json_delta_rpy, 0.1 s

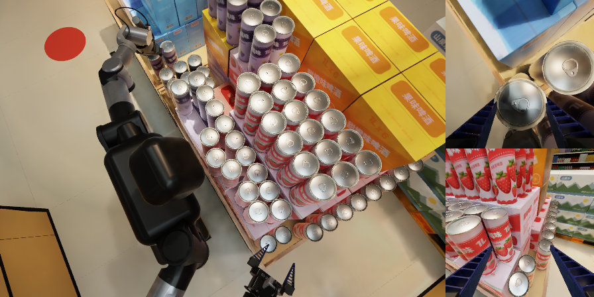R 245 -401 226, 88 40 -24, 42 -91 0, 103. L 238 772 -12, 20 33 -92, 85 -53 -1, 78. Camera 132 -195 1145, 14 25 -96, 87 -50 0

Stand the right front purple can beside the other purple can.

{"left": {"rotation": {"roll": -0.3, "pitch": -0.3, "yaw": -0.2}, "grip": 0.88}}
